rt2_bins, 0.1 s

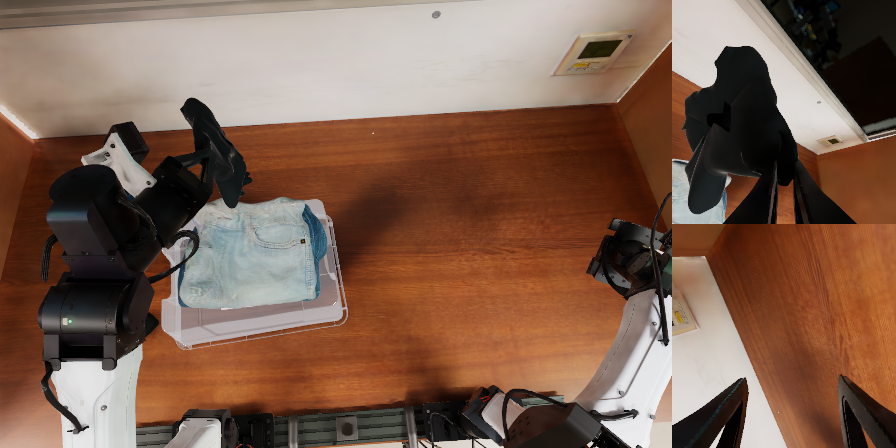R 278 -474 255, 56 -24 -80, -73 33 -61, 59. L 362 174 477, 87 -36 -34, 4 -63 77, 12. Camera 59 13 955, 38 -1 -92, -6 -100 -1

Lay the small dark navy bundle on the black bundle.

0 128 128 128 128 128 128 97 127 139 127 128 127 136 255
